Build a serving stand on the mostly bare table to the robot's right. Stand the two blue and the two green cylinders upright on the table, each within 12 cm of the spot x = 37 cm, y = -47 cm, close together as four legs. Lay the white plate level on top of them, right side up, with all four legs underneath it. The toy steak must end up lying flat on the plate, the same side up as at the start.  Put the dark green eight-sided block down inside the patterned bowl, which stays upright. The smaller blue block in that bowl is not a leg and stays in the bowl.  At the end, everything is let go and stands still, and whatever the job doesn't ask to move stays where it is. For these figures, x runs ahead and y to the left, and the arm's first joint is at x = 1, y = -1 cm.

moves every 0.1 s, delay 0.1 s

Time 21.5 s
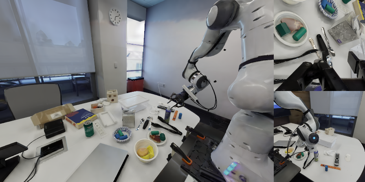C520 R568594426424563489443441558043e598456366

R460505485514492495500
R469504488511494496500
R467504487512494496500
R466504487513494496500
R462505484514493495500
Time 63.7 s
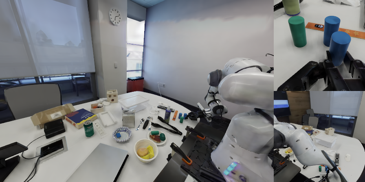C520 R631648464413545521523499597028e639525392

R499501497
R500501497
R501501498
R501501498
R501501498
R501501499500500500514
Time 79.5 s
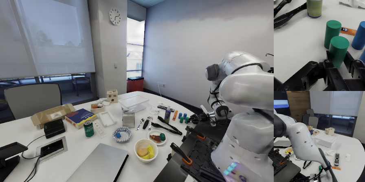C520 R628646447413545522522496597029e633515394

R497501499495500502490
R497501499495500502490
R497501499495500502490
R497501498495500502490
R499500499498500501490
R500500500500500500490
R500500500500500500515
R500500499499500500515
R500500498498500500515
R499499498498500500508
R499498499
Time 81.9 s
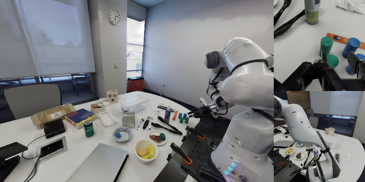C520 R627629449422559520521494598044e623493391

R449455465495499479500
R449457460494499476500
R450462458495499477517
R451467458495499479517
R457473459496499482515
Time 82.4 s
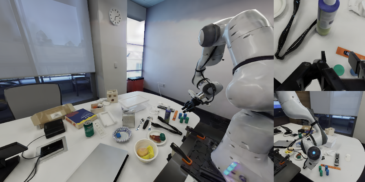C520 R607615443442580514517495598050e601468379

R463482458496499483505
R466488458497499483500
R465492458496499483500
R474494467497499488500
R473496467497499488500
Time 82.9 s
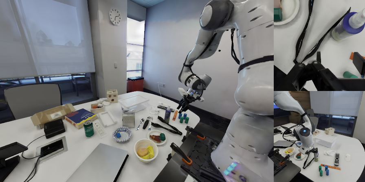C520 R592610431463592510515495599060e589456364

R474499467497499487500
R471501463497499485500
R475501469497499488500
R473504468497499488500
R474506467497499487500
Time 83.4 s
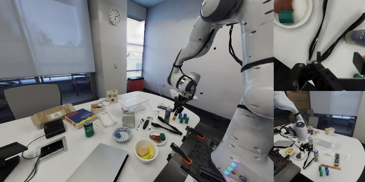C520 R581611422479597507513496599060e582453357

R472508465497499485500
R479507470497499488500
R479511470497499487500
R483516470496499485500
R482520470496499482500
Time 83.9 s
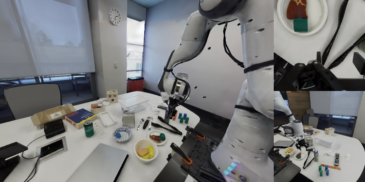C520 R568612413493600504511497599060e573454351

R489519476497499485500
R489523476497499484500
R490527477496500483500
R488528478496500482500
R490525484496500484500
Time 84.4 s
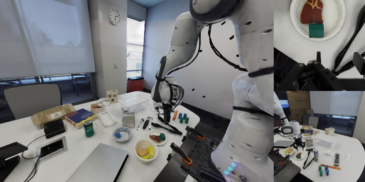C520 R558618403510600501510498599060e558458343

R494526489497499486500
R499525494497500488500
R503523496497500490500
R504520497497500491500
R504517497497500492500
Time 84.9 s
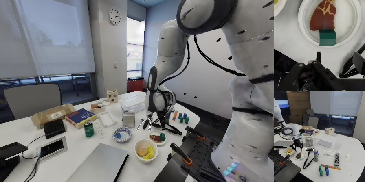C520 R553626397522597500509498600060e545467337

R503515496497500493500
R502514495497500494500
R502513495497500494500
R503512495497500494500
R503511495497500495500
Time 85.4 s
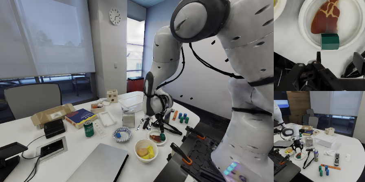C520 R552630396527596499509498600060e541472335

R504509496497500495500
R505507497497500496500
R506505498497500497500
R506503498497500497500
R506503497497500497500
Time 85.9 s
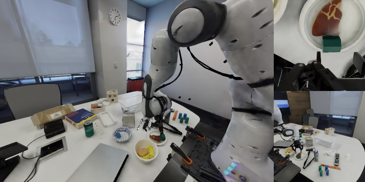C520 R551632396529596499509498600060e539474335

R506503497497500497500
R506502499498499498500
R505501501
R503500502
R502499501
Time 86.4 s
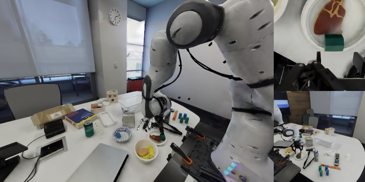C520 R552633395531595497510500600060e538475335

hold
hold
hold
hold
hold
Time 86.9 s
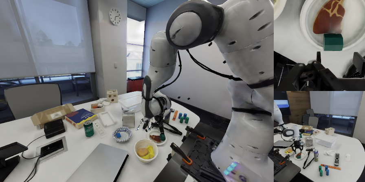C520 R552633395531595497509500600060e538475334

hold
R502510498500499500500
R503519497500498500500
R503526497500497500500
R503529499
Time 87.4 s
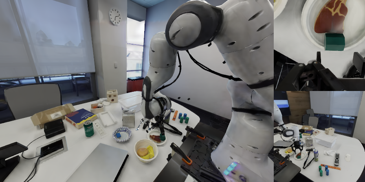C520 R553634394532595496507502600060e537476335

R501524503
R500521505
R498518506502500502500
R497517506502500503500
R497516505502501503500
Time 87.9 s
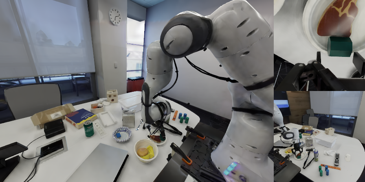C520 R555641393534594496504502600060e534481337

R498516505502501503500
R498514505502501503500
R497513504502501503500
R497513504502501503500
R496510504502501502500
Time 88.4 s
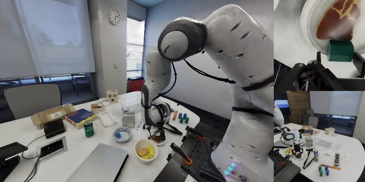C520 R555644393533594496504502600060e533484339

R497509504502501502500
R496507504502501502500
R496506503502501503500
R496506503502501503460
R497505503502501503460
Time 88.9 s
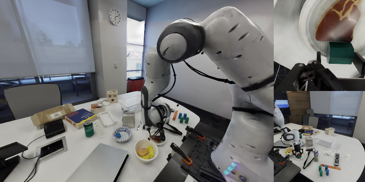C520 R555645394533594497504502600059e533485340

R498505502501501502460
R499503502501501501460
R499502501501501501460
R499502500500500500460
R500502500500500500460
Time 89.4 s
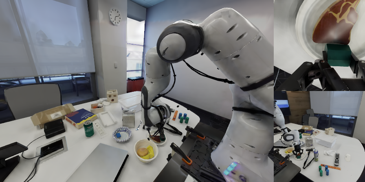C520 R554646395531595498505501600041e533485341

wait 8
R500478499
R500455499
R484440499
R469430493
R456438486
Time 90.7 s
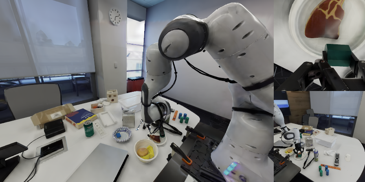C520 R551637399531595501503498600041e535481336

R454451483497502500490
R457463484497502499490
R473475489498503498490
R474477493498503497490
R472476495499503497490
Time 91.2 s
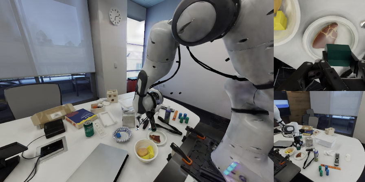C520 R535626397528596500503500600041e538473327

R465473496499503497490
R472476495499502497490
R469478495499502496490
R468481495499502496490
R462481497500503496490
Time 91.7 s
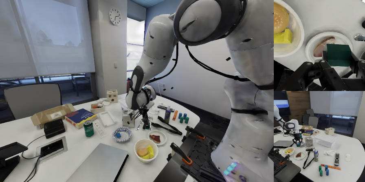C520 R522621397527596499503501600041e538473325

R472484498500503496490
R471492499501502495490
R470500499501502494490
R464505499501502494490
R472505499501502494490
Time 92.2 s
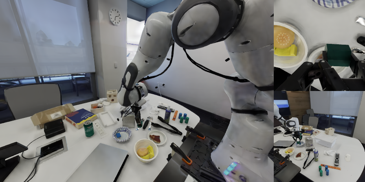C520 R508619397526597498503501600041e536475324

R472510500501502494490
R470514501500503495490
R465517502500503495490
R473512502500503496490
R471514502500503496490
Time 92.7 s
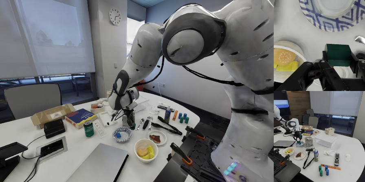C520 R495625397528596499502501600041e531484325

R469517501500503496490
R463519500500503496490
R471515500500503496490
R478519501500503496490
R486522501500503497490
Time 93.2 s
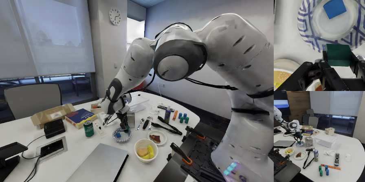C520 R484633397528596499502501600041e526495328

R490522500500504497490
R492520499500504497490
R493512499501503497490
R494508499501503497490
R495505498501503498490
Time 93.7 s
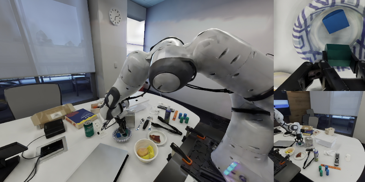C520 R481642398529596498503501600041e524504330

R496504498501503498490
R497503498500503498490
R497502499501503498490
R496502499501503498490
R496502499501503498490
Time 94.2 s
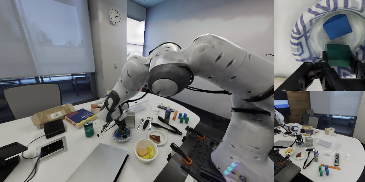C520 R481646398530595498503501600041e523507331

R497502498501503498490
R497501498501503498490
R498501498501502498490
R498501498501502498490
R498501498501502498490
R498501498501502498490
R498501498501502498490
R498501498501502498490
R498501498501502498490
R499501499500501499514
R500500500500500500514
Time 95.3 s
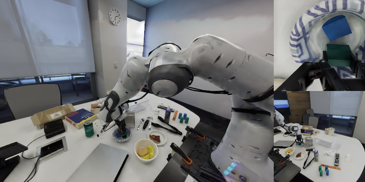C520 R481646398529596498503501600040e523507331

R501476500500502501514
R502452501499503502508
R515445500498510504500
R529444496496515507500
R534455492495515506500
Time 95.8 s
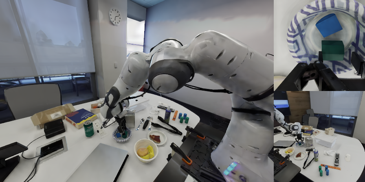C520 R482639401525597496510502599055e525502333

R543464490494517507500
R547471488494519509500
R540476488496515507500
R543478487495516508470
R543479486495517509470
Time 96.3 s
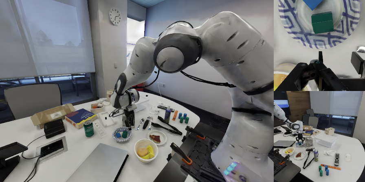C520 R494633402515598487528508596053e530489335

R537481485495515509472
R541483486494516509482
R542483486494517510492
R537484487495515509500
R540486487495516509500
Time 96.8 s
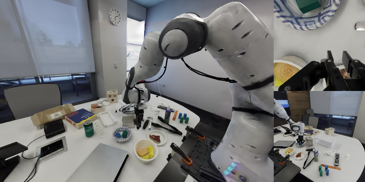C520 R509632402502598481546516587024e536481341

R541487487495517510500
R537488487495515509500
R539489488495516509500
R540489489495517510500
R536489490495515509500
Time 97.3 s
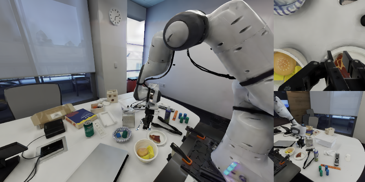C520 R525633402487597477561526575024e543476349

R538490490495516510500
R538491491495517511500
R532490489495515510500
R533491489494516511500
R533491489493517512500
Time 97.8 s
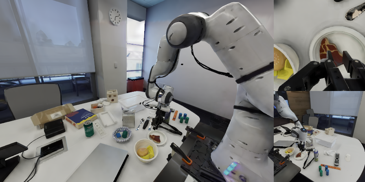C520 R542635403473594479573534560024e550474358

R526491489494515512500
R529492490494516513500
R530494492494518513500
R524494492494515512500
R524496493494514511500
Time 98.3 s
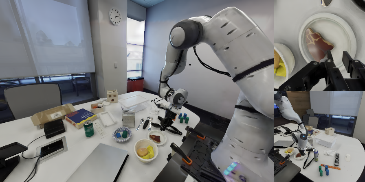C520 R556637402458589481579546541024e558474367

R521498494495513510500
R519500495495512509500
R516500494496511508500
R509498494496507507500
R504500494497506506500
